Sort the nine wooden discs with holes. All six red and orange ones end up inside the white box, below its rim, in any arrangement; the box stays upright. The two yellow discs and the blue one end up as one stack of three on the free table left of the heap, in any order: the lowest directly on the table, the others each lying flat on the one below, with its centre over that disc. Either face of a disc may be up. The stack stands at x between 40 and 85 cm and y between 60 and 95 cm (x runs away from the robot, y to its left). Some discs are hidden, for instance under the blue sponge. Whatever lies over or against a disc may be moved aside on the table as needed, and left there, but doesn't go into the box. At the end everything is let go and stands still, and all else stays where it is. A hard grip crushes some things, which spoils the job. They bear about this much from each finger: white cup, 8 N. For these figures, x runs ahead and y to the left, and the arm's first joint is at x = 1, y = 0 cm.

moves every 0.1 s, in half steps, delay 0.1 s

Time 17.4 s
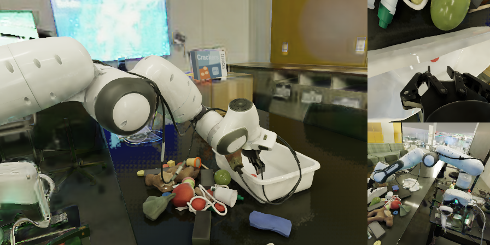C517 R562615466528585545474462589061e460517370

R433382417497498508521
R425384405497500508512
R425388383494508514500
R432416402495506512500
R434418388493512517500
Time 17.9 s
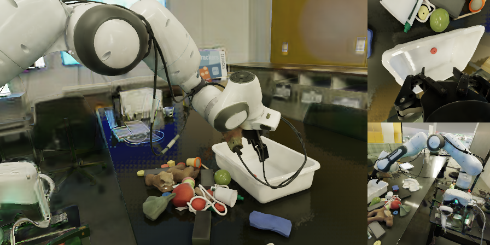C517 R559595453526586543479462590087e460491363

R439440385491518522500
R448454379488526526500
R456462386488526526500
R462476390486530527500
R467488391486534527500
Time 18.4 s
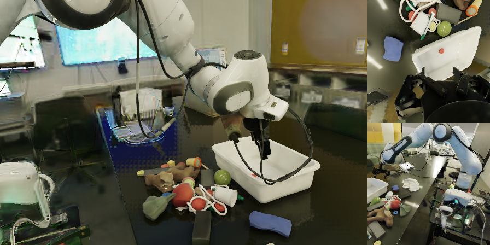C517 R556586435521592534495466594087e455475357

R470494415489528523500
R473500417488530521500
R477504416486532522500
R477502431487526520500
R483510428487528520500
